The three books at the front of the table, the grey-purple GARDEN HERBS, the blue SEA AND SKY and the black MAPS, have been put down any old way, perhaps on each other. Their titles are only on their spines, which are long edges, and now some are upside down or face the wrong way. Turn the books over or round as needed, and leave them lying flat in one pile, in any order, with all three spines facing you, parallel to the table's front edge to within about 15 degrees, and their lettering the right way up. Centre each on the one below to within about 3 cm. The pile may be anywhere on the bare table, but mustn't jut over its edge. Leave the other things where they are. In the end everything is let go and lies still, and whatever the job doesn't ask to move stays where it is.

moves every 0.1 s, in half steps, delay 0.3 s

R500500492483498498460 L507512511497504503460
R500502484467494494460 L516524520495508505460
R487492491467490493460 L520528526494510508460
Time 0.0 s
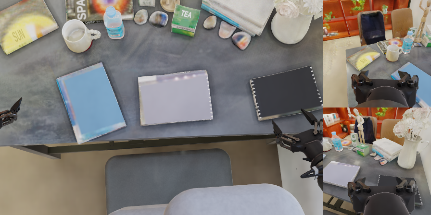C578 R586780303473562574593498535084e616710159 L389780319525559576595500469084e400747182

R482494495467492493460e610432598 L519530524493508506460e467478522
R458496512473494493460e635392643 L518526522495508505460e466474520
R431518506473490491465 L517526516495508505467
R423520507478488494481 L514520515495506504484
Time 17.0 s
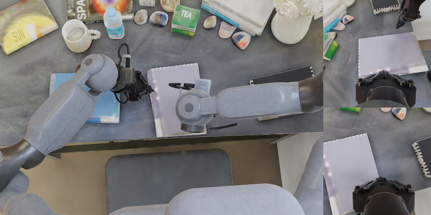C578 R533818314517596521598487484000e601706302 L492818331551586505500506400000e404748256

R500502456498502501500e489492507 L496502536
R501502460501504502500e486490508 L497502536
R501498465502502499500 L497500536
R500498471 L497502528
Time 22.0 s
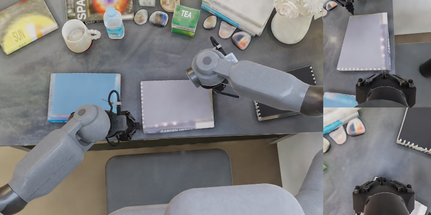C578 R542821339515598516553506415000e609723292 L481821302544589513507511401000e391747227

R512470530516512504500 L467496530501496504500
R514462542522520506500 L455494546504496505500
R523458547527524507500 L444496559506494507500
R528462542525524508500 L445500557504494507500
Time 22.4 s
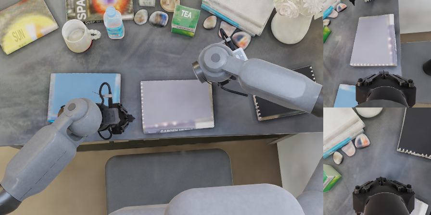C578 R544813345514596524544516412000e613723289 L476819307542589516509513401000e389745228

R514494506508518508500 L464502535502494506500e507508504
R524500506508518508500 L464500537504494505500e509512502
R537490521517524510500 L460502542503494503500
R527500507508518508500 L466500534
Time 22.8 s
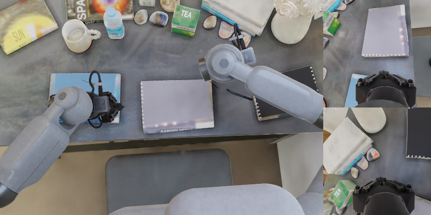C578 R550805355515591539528534410000e615734280 L465819319537591520512517402000e389745231

R536512496505518511500 L466498536503496503500
R560508506510524514500 L458500545504496505500
R552512500507520509500 L464500537504496505500
R552518494502518508500 L471500531503496503500e510510508
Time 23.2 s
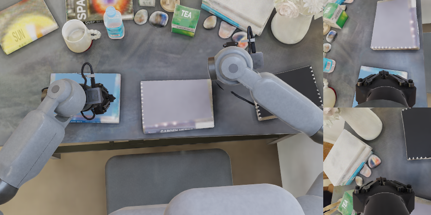C578 R555803358515588545515542411000e615743271 L459819324535591522513519403000e390745232

R559520494503520512500 L468500534503496503500e513512509
R569520494505522511500 L464502535501494504500
R570524489503520512500 L464502537501496504500
R572526489503520512500 L465500539503496503500
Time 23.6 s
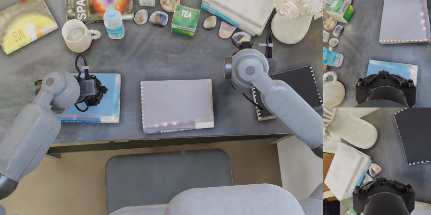C578 R566805359515587547499547412000e616750259 L452819332531592525515521404000e391746235

R580526488503522510500e497526437 L463502537504494505500
R579528486501522510500e487530439 L464500537504496505500
R573530488502522514500 L465500539503496503500
R568528490501522512500 L466502534503496503500e512508513
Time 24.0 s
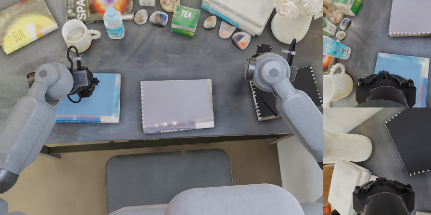C578 R580809358514587548483550415000e618754248 L445820339527592527517523404000e392746238

R547520489500514506500 L479502522e510510508
R537516492502510506500e467532470 L484500517501496502500
R538514494502510506500e456538469 L482500517
R530520490500512508500 L482498517
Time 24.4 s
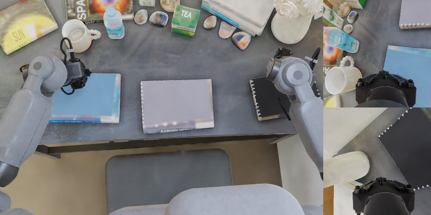C578 R592813357514587547468549419000e615759239 L439820346525592530518526405000e393746240

R525516493500510506500 L487502514501498502500
R524512496499508504500 L489502511
R520508497501506502500e466522489 L492500508
R517508495e458526489 L491500507
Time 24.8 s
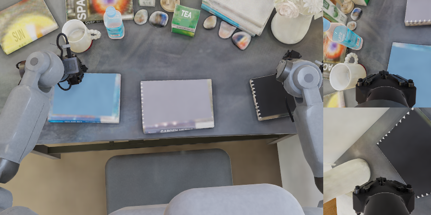C578 R598815356513587548461549422000e610763234 L436820349523593530520526406000e394746242

R509512493499506504500 L493500506
R513510494499506504500 L494500508502498501500
R515508496 L494500508e508508500
R513508496501504502500e472516495 L497500505
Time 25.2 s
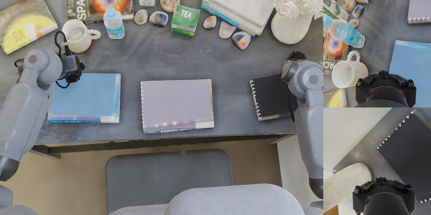C578 R601816356514587548458549424000e606766233 L434820350522593531520526406000e395747243

R508506498e472516497
R499506496
R501504498
R503502497
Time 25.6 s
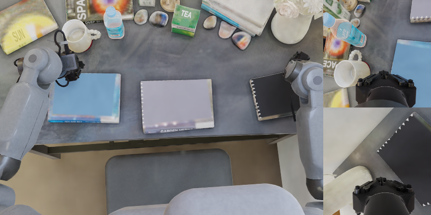C578 R603817356514586548456549425000e603768232 L434820352521592532520528406000e396748243

R503502497
R503502497
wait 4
R495530504 L500526506
R489558507 L497552513
R484550502 L498542507
R489538491e465516493 L498534492
R499536488e462516483 L499532488
